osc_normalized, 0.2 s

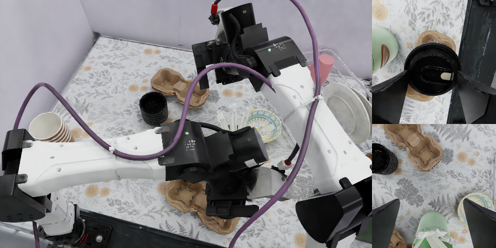R 422 1 262, 62 37 -69, 52 -85 0, 92. L 143 -78 187, 4 -52 -85, -100 -9 1, 70. Camera -31 -23 750, 51 13 -85, 24 -97 0

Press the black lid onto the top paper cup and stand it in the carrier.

[0.000, 0.000, 0.000, 0.000, 0.000, 0.000, -1.00, 0.002, -0.007, -0.090, -0.017, -0.007, 0.000, -0.47]
